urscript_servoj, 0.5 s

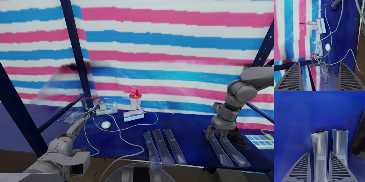R joints 33 -67 -144 -87 136 -53 -29, 213 -427 18, 8 -1 -100, -12 -99 0, 59. L joints 153 -17 -14 -164 83 -21 -27, 108 260 173, 93 0 -38, -38 3 -93, 119. Base. Camera -241 25 565, 89 0 -45, 0 -100 0
servoj([0.5768, -1.1631, -2.5065, -1.5253, 2.3804, -0.9292, -0.5126]) # right
rq_move(129) # right
servoj([2.6731, -0.3008, -0.2470, -2.8694, 1.4410, -0.3653, -0.4655]) # left
rq_move(2) # left
set_base([0.000, 0.000, 0.0000])

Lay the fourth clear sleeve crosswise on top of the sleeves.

servoj([0.5740, -1.1596, -2.5061, -1.5242, 2.3804, -0.9228, -0.5124]) # right
rq_move(127) # right
set_base([0.000, 0.000, 0.0003])
